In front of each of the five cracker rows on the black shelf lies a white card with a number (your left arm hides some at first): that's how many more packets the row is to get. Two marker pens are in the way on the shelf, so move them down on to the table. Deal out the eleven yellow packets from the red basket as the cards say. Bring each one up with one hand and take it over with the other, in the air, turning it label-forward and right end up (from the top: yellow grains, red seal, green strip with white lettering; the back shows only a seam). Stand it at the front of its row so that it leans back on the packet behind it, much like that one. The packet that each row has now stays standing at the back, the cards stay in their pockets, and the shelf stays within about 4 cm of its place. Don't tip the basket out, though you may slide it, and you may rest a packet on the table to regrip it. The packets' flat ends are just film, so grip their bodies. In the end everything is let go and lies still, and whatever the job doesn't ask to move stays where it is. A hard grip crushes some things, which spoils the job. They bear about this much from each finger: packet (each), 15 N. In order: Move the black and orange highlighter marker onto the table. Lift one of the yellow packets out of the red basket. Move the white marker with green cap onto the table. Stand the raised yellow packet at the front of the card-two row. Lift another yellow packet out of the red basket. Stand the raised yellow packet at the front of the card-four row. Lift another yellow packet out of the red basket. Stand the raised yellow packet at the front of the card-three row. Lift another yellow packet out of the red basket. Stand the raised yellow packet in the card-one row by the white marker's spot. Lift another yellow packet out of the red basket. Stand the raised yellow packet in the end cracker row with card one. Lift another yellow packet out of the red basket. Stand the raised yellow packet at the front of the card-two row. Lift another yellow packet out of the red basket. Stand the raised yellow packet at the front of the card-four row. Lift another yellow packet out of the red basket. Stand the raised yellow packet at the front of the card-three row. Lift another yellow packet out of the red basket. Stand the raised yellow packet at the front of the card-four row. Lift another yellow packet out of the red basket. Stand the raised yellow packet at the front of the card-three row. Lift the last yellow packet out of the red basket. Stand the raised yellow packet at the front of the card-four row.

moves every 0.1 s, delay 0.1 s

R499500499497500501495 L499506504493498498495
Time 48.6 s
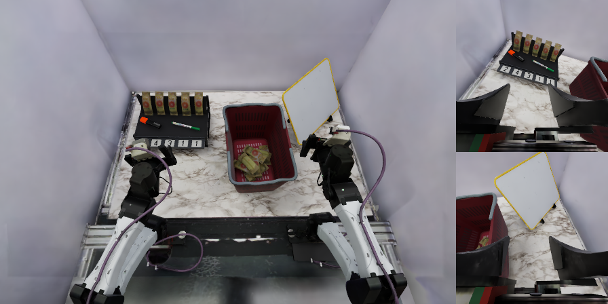C560 R587682367509523597599506489089 L435684358485514598596479518090

R497500498494501501495 L497513507485496495495
R486490497489498502492 L489519520470489490492
R475476497486495502492 L481516531460482486492
R458465497484490502492 L475513543456475482492
R448467496481487502492 L474517548454472480492
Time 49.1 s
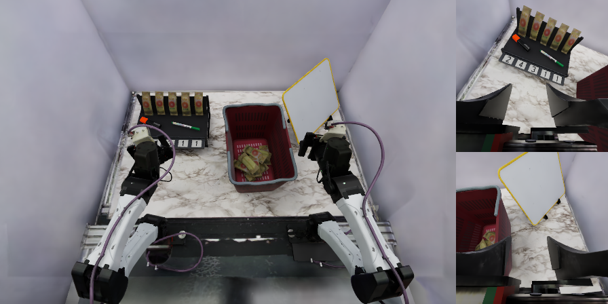C560 R579677368501535594600505497077 L431690369474550582590483539078

R440482493478486500492 L474520547458471480492
R438494490476486498492 L473516544462470480492
R436508487474486497492 L474512542469471482492
R436515486473487496492 L475512539472473484492
R444524488474491495492 L476514534477475486492
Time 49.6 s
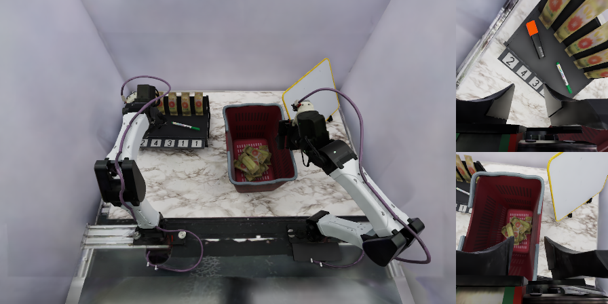C560 R550674368480561577597505522064 L421698396468586539568492573065

R449533490475494493492 L477514531481477488492
R461542491476498492492 L479516527488479490492
R470543493478500491492 L480516524492482492495
R482529495485502494494 L485516514495486495500
R489515497491502497500 L488512510498490497500
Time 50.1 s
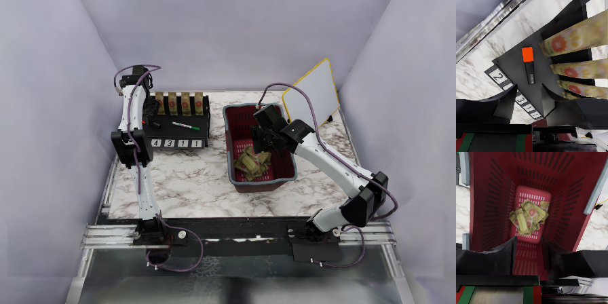C560 R534690366483582555596500528052 L413706413471593522550495587055

R495500497497502500500 L493508499497494498500
R497491498 L495500497499496499500
R498490499502502502500 L495494497
R498492498 L495494495
R498492498 L495494495
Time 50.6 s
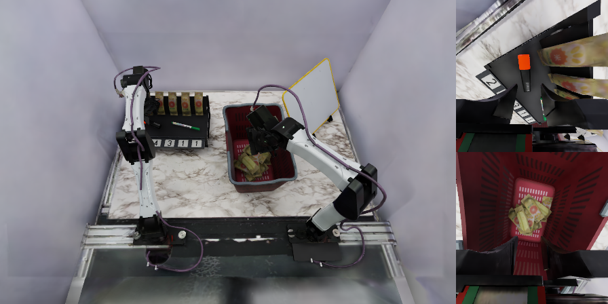C560 R533694366486585550596500528050 L412710416472594519545495589055

R499492498 L495494495
R500492499 L495494495
R501493500 L495494495
R502494500 L496494496
R502496500 L498494498
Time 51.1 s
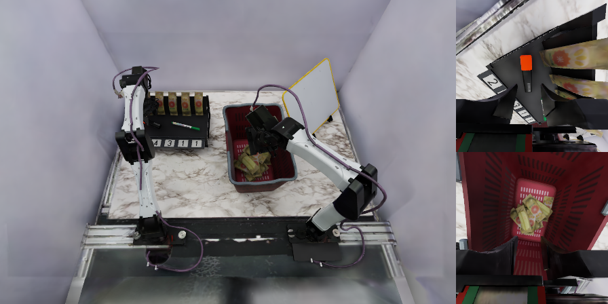C560 R532693366485585550596501527050 L411710415472594518544496590055

R502497500 L500494500
R502497501 L501494501
R502497501 L501495502
R501498501 L501496501
L500496501
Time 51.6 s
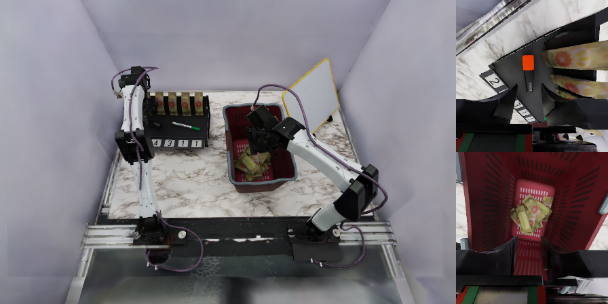C560 R532692366486585551597501526050 L411709415472594518543496590055

L500497501
L501498501
L500498501
L500499500
hold
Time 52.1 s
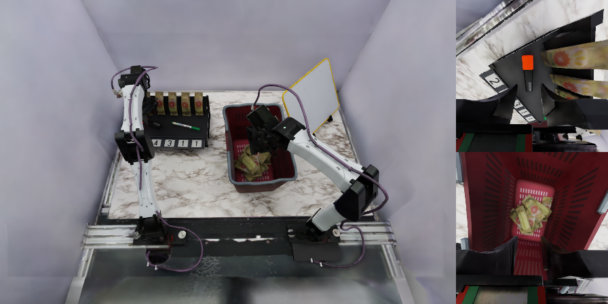C560 R532692366486584552597500526050 L411709415472594518543496590055

L498502502501499502500
L495506504502498503500
L494514505501498503500
L493519507501498503500
L494517508502498503500
L496517506501499502500
L497512504
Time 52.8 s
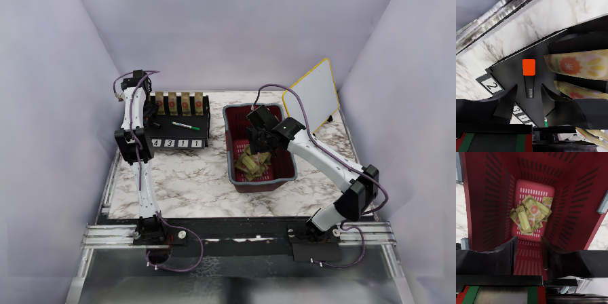C560 R532692366486584552597500526050 L410716415470594515542499591055

L497505503
L497501503
L498499503
L498500503502499501491
L498500502501499501491
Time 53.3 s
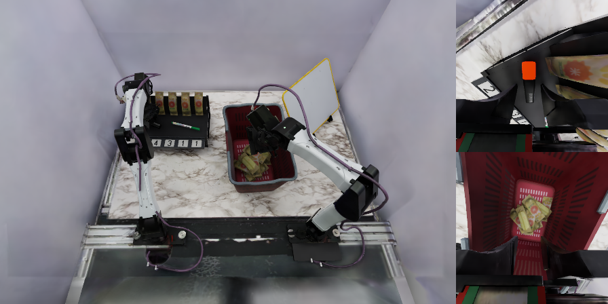C560 R532692366486584552597500526050 L410718415470594515542499591053

L498500501501499501482
L498500501501500501482
L498500501501500501482
L498500501501500501482
L499500501501500501482
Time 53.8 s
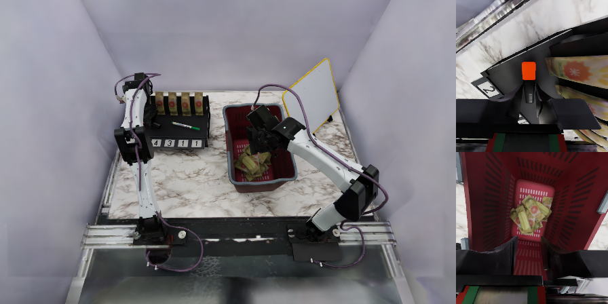C560 R532692366486584552597500526050 L410718415470594515542499591027

L499500501500500501484
L499500501500500501484
L499500501500500501491
L499500501500500500491
R500500500499499500500 L500493496499500500491
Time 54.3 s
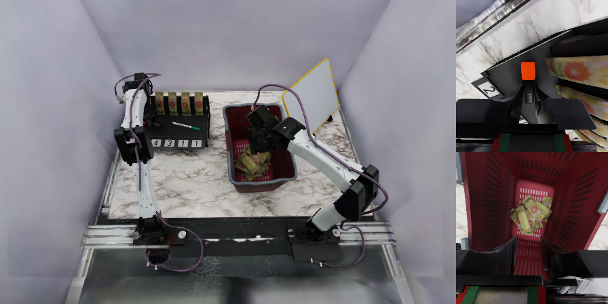C560 R532692366486584552597500526050 L409718415470594515542499591025

L500485491498500500490
R499500503500497500500 L500474483498498500490
R497501504500495500500 L500465475498496500490
R493509509497488500500 L496469461499490499490
R488515514495481500500 L491474450501484498490
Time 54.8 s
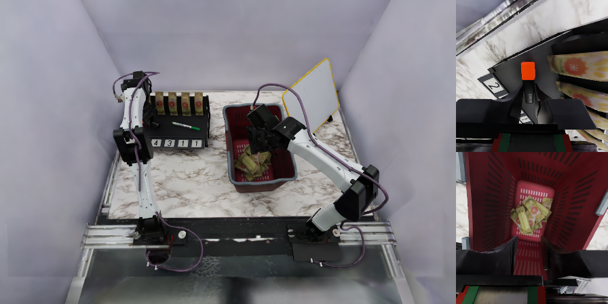C560 R532691366485584552596500529050 L409714413468594515540499591025

R483530528492470500500 L487489430501477498490
R480542538490461500500 L482499425504473499490
R481551543490458501500 L482519426507471499490
R482553542491458502500 L485532432510470500490
R485546531494466503500 L489550448509473500490
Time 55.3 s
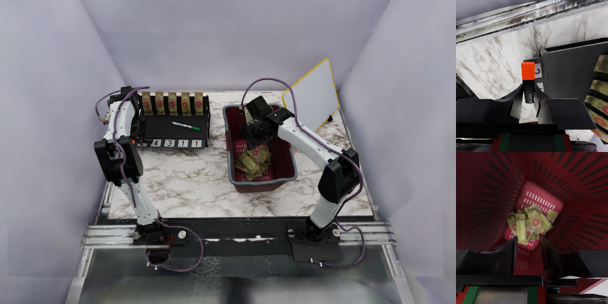C560 R529705378474590534582502557050 L406711382467594504515501599025

R487537522496474504500 L493561462508477500490
R491524511498484504500 L496555480504484499490
R494515505499492504500 L499547487501490498490
R497508502499497503500 L499526495500495498490
R498506499498499503500 L501518496498498498490
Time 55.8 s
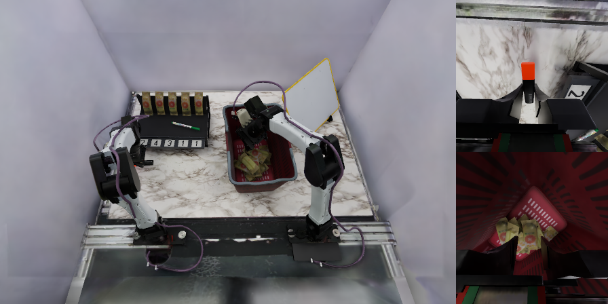C560 R527717386467592523567505574050 L405728366466594501493497600025

R500507497497499502500 L502514494496499498490
R500507497497499502500 L502513493495499497490
R500507497497499502500 L502513491495499497490
R500507497497499502500 L503513491495499497490
R500507496497499502500 L503513491495499497490
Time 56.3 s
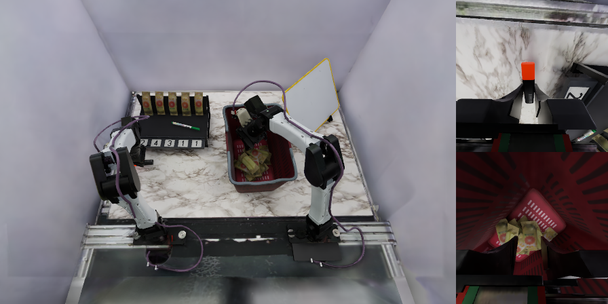C560 R526717386466591523566505575050 L405729367466594502492494600024

R501507496497500501500 L503513491495499497490
R501507496 L503512491495499497490
R501507496 L502510493495499497490
R501505497 L502506495497499498490
R501503497 L502503497
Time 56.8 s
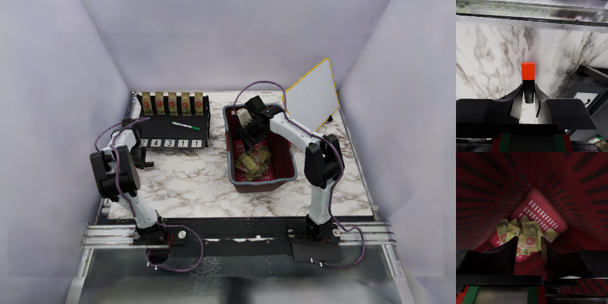C560 R526718385465591521566508575050 L405732365467594498491499600024

L503500498
L503499498
L503499498
L502499499
hold
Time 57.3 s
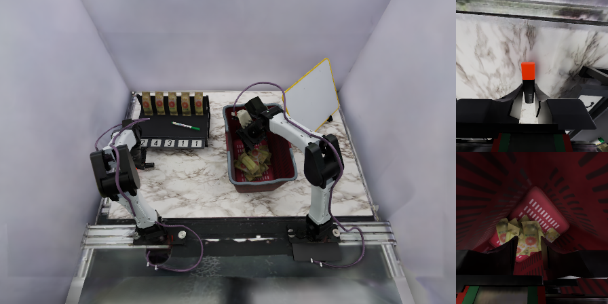C560 R526719385465592521566508575050 L405732365468595498490499600024

hold
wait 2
R499502502501501501500 L500502503501501500506
R498505505502503501500 L499506505502501501500
R499516505502503500500 L499511505
R499524506502504499500 L499516505
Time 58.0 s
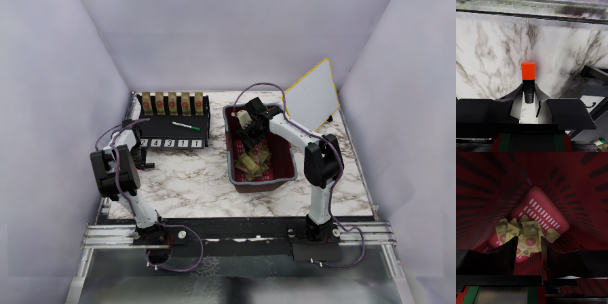C560 R526720385465591521566508575050 L405733364468595497490500600025

R500527504501504498500 L499514505501501501500
R500527502500503498500 L499512504
R500520502500503498495 L499507505
R500513501500502499495 L498504505
R499506502501502499492 L498503505
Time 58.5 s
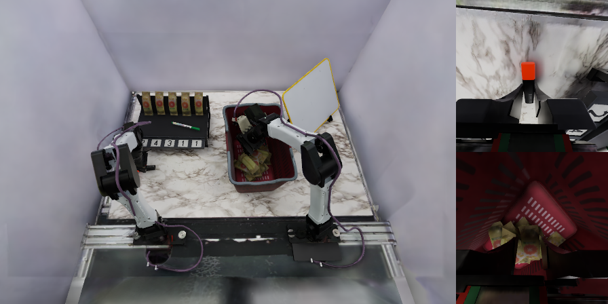C560 R527728384467592520568509573048 L406736363469595496490500600025

R499504502500501499492 L498503505
R500503501500501499492 L499503505501501500526
R500503501500501499492 L499503504501501500526
R499503501500501499492 L499503503500500500520
R499503501500501499492 L499501502
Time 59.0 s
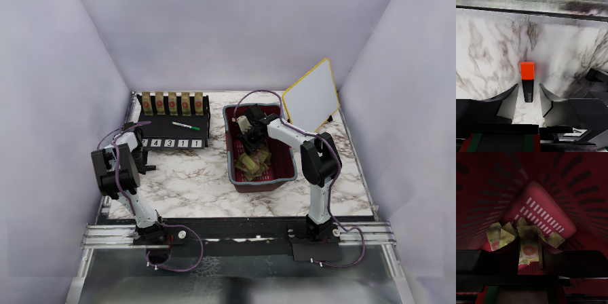C560 R527729385467592521568508573035 L405737364468595498490499600049

R499503501500501499492
R500503501500501499492
R500502501500501500492
R500502501500501500495
R500502500500500500506
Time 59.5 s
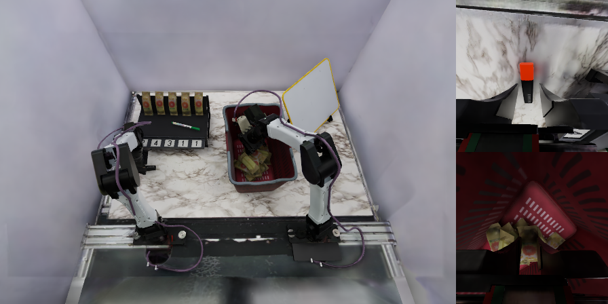C560 R527729385468592521569508572031 L405737364468595497490499600050

R501492498 L504488499499501499500
R504484496499498500500 L507477496498501498500
R509471492498500500500 L512458494497502496500
R513458488497502500500 L517442493497503494500
R511447488498508502500 L531432504498507492500
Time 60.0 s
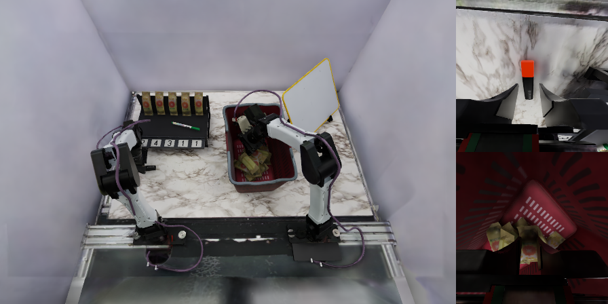C560 R528728383469593519569508572031 L406731365471595495491502600050

R509437493501515504500 L544430514499510490500
R500435498502527509500 L558443531498514490495
R493438501501537513500 L566457541495516489495
R490445500498545516500 L568476547492515491492
R488449499495550517500 L568488548490514492494
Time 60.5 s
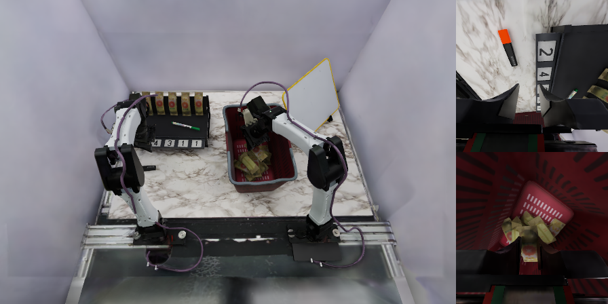C560 R528715383468592524583515553031 L421709381477597505508497600045

R489451499494551518500 L564490545494513494495
R489451501494551519500 L561485545498512496500
R488451500495549519500 L552488540503510498500
R488452500495547519500 L545492538505508499500
R488453499497539517500 L530503521502504499500
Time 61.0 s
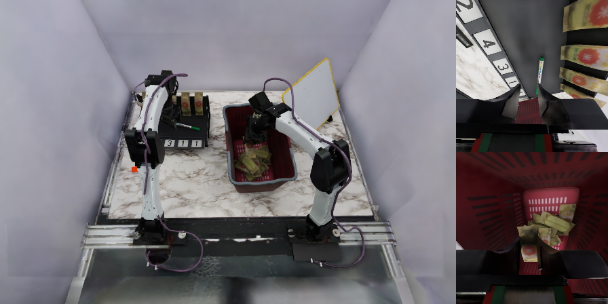C560 R524706383471590534594534491031 L447706408484598513528492596040

R490454498499532515500 L517507513500502499500
R494460497502519511500 L506508499497500500500
R497465497504510507500 L502502496
R499470497505504504500 L501497496
R500473497505501503500 L501496496
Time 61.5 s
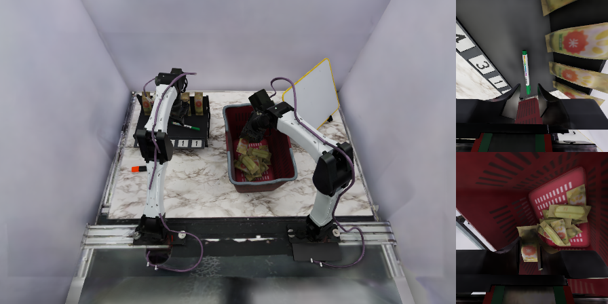C560 R521701384471588537584542466031 L450710412485598514531491595040

R500474497505500502500 L501496496
R500474497505500502500 L501496496
R500476497505500502500 L501496496
R501482498504500501500 L501496496
R501492499 L501496496
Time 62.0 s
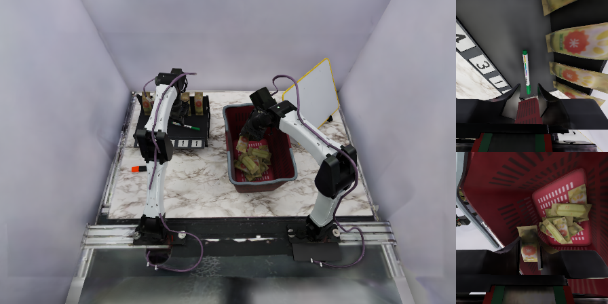C560 R520696383469586541583545467031 L450710412484598513530492595040

R501502500 L501496497
R500508500 L501496498
R500508500 L502496498
R500508500 L502496498
R499508500 L502496499
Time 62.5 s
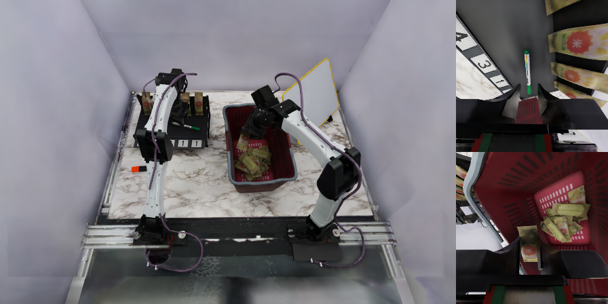C560 R521693383469585543583546468031 L450710411484598512530493595040

R499507500 L501495500
R499507500 L501493501
R500507500 L500493501
R500506501 L500493501
R500504500 L500494501
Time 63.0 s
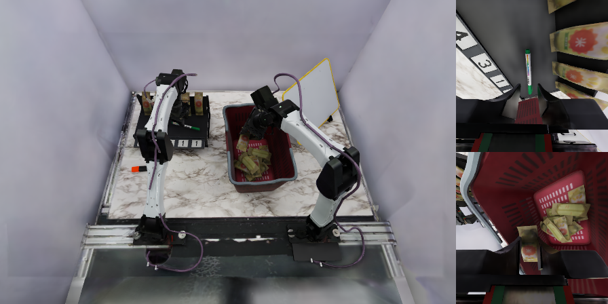C560 R520694383470586542583545468031 L451710411484598512530494595040

R500502500 L500497501
hold
L500504501
L500504501
L500504501
L500504502
L500504502
L500508505500499500500
L499513507500498499500
L498521508
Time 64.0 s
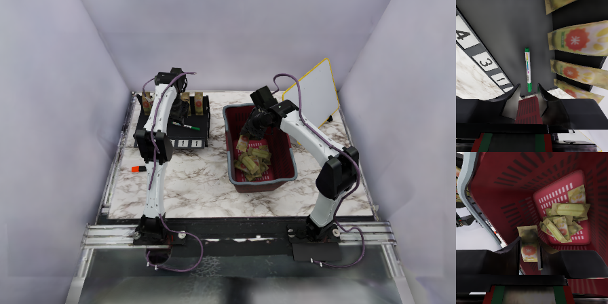C560 R520694383470586542583545467031 L451708411485598514530491595040

L498529508499498499500
L497529505498498500500
L497518507
L496507507502498500500
L496503504
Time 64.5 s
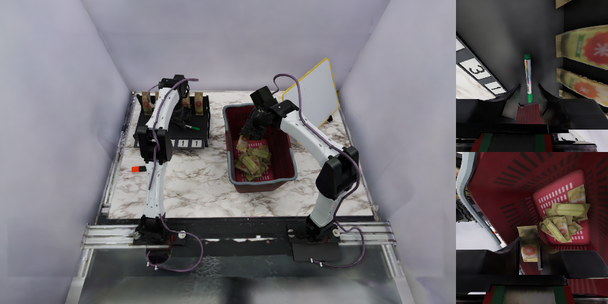C560 R521695383470586541583545467031 L451718411485598509529496596040

L500500500500500500500
hold
hold
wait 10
L500499500500500500491
L500499501501500500491
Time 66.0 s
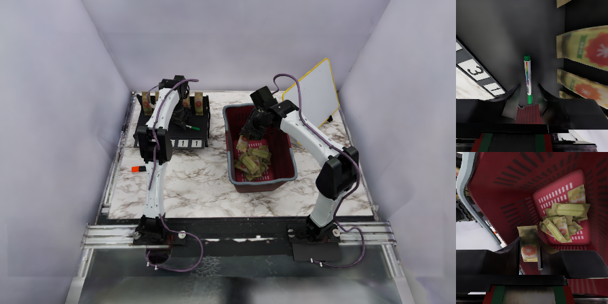C560 R521695383470586542583545467031 L451719411485598509529496596038

L500499501501500500482
L500498501501500500482
L500498501501500500482
L500498500501500500487
L500498500501500500490
